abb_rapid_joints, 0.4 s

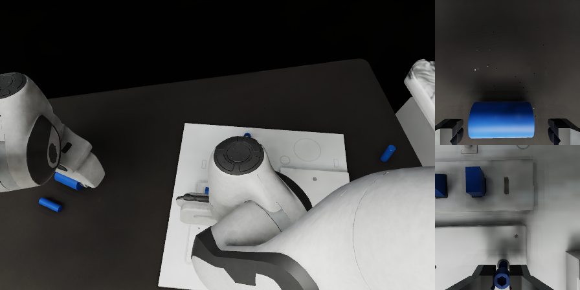R joints 11 3 13 -149 -3 152 88, 401 -70 39, 0 -1 -100, -28 -96 0, 12. L joints 8 21 -7 -120 3 140 79, 580 256 42, -2 -1 -100, -58 -82 2, 75. Camera 143 7 765, 53 -9 -85, -18 -98 0
T_ROB_R: MoveAbsJ [11.1,2.7,12.6,-149.2,-2.6,151.9,87.6], vmax, fine, tool0;
T_ROB_R: g_MoveTo 11.5;
T_ROB_L: MoveAbsJ [8.0,21.1,-7.4,-120.2,2.6,140.3,79.3], vmax, fine, tool0;
T_ROB_L: g_MoveTo 74.9;

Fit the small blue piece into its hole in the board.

T_ROB_R: MoveAbsJ [11.0,2.5,12.7,-149.5,-1.6,152.3,85.7], vmax, fine, tool0;
T_ROB_R: g_MoveTo 0.0;
T_ROB_L: MoveAbsJ [7.6,22.0,-6.9,-120.6,4.3,142.6,78.1], vmax, fine, tool0;
T_ROB_L: g_MoveTo 76.3;
